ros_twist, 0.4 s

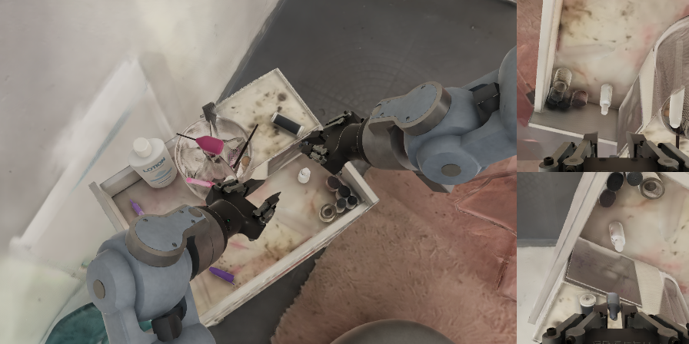R 521 -149 147, 48 20 -85, -39 92 -1, 14. L 496 -59 156, 10 -67 -74, 97 22 -7, 30. Camera 366 63 876, 22 -17 -96, -61 -79 0

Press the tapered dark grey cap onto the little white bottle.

right_twist: {linear: {x: -0.037, y: -0.004, z: -0.063}, angular: {x: 0.01, y: -0.01, z: -0.18}}
right_gripper: {position: 0.000}
left_twist: {linear: {x: 0.000, y: 0.000, z: 0.000}, angular: {x: 0.00, y: 0.00, z: 0.00}}
left_gripper: {position: 0.030}
